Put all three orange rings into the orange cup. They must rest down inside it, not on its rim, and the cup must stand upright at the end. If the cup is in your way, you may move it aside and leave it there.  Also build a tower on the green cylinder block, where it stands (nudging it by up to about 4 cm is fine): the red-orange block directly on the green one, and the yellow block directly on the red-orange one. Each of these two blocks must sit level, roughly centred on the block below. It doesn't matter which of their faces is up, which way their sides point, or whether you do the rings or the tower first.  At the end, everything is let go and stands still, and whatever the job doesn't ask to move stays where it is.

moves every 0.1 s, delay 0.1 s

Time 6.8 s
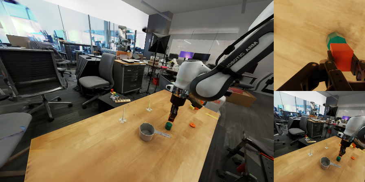C527 R565597353501600500458501409028e623446301

R502494496
R501495497
R501497498
hold
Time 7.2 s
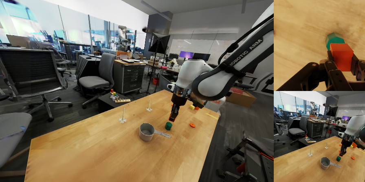C527 R565595352500600500457500410028e624444301

hold
R499502499
R498502500
R498502500
R498501501
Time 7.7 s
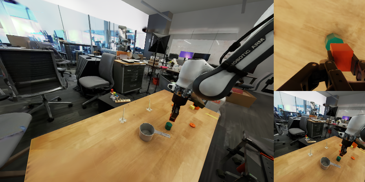C527 R565595352500600500458500409028e624444300

R499501501
R499501502
R499501502
R499501502
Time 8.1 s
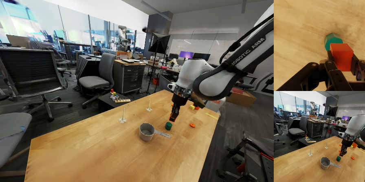C527 R565595352500600500458500409028e624444300

R499501501
R499501501
R499501501
R499501501
R499501501
R499501501
R497508502
R495514503
R495523503
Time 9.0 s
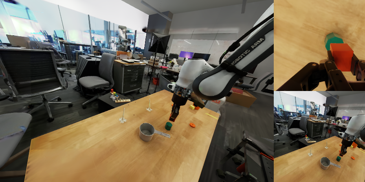C527 R565595352500600500458500409028e624445301

R496530503
R498529501
R500524500
R500515500
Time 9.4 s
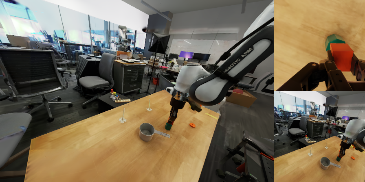C527 R565603352500600500458500409028e621448303

R499507501
R498502501
hold
hold
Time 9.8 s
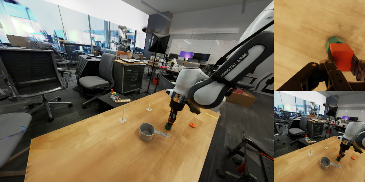C527 R565604352500600500458500409028e620450304

hold
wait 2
R500501500500501500528
R500500500500501500528
R500500500500501500528
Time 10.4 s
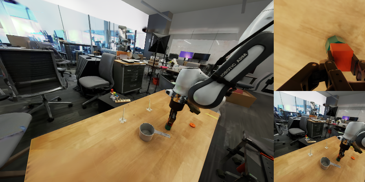C527 R565604352500600500458500409032e620450304

R500500500500501500520
R502492499500501500511
R503484497
R510468503500500499500
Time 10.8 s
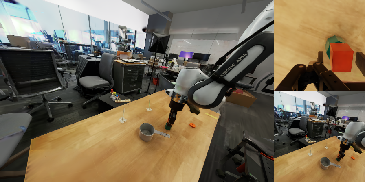C527 R564604352500600500458500409056e621450304

R516453508
R538455524499494495506
R559463537498489491505
R576479549498483487500
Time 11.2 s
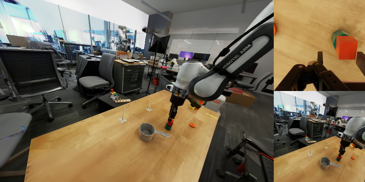C527 R568595359500600500460500408062e625446304

R583493556499480484500
R583502557499476482500
R579506556498474481500
R576509557498472480500
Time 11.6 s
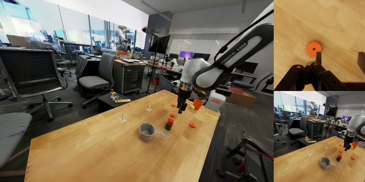C527 R589594375512599501477504403061e631445308

R575511558498472479500
R576512560498472479500
R576511561498473479500
R576511562499475480500
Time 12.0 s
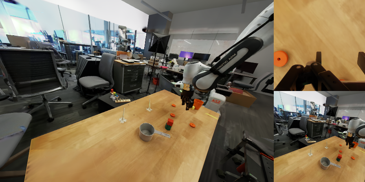C527 R614598394529595506507505400061e632452316

R576510563499477481500
R569510557499481484500
R561511551499484487500
R544511536499489491500
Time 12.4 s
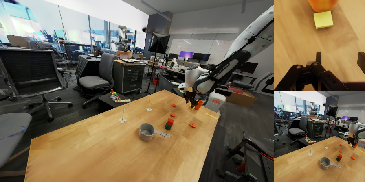C527 R632602408539591512524502403061e634458323

R530511524500493494500
R515507514501495496500
R507502510501496496500
R504498508502496497500
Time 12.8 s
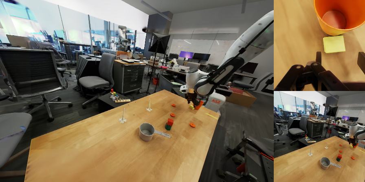C527 R641606414543590512529499404061e636463327

R503495507502496497500
R504495506502496497500
R504495505501497497500
R504495504501498498500
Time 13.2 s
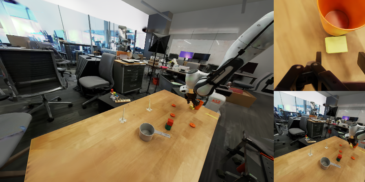C527 R641606415543589513531499405061e635464327

R503496503
R502497501
hold
hold
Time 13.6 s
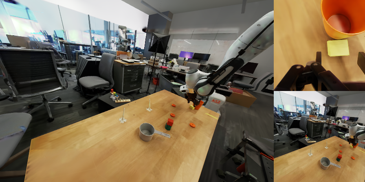C527 R642605416544588515532500405061e635464327

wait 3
R503503501500499500500
R505507502500497500500
R509515503500494500500
R513523503500492500500
R513524500499494500500
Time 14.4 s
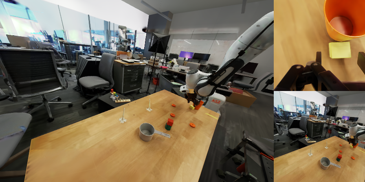C527 R643607417544588518536500407061e635465328

R511522498499496501500
R506515498
R503508499
R501504499
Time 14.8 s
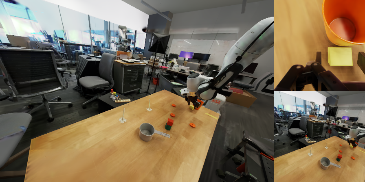C527 R646611417544588518538500408061e635467329

R501503500
R501503499
R501503499
R501503499
R501503499
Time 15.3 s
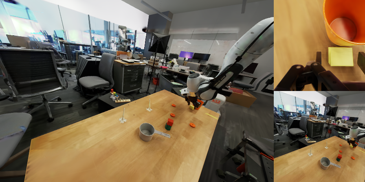C527 R646612417544588519539500408061e635468329

R500502499499500500460
R499502499499500500460
R498501499500500500460
R498501499500500500460
